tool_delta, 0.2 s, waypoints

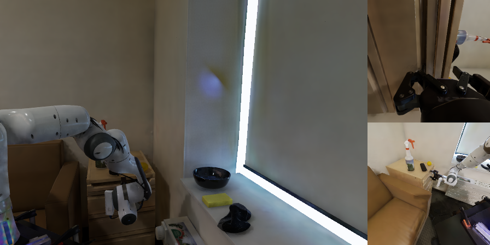R -343 600 1383, -31 -7 95, 3 -100 -7, 89. Camera 554, 0 16 99, 100 -3 0

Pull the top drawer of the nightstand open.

R500516503501500500501
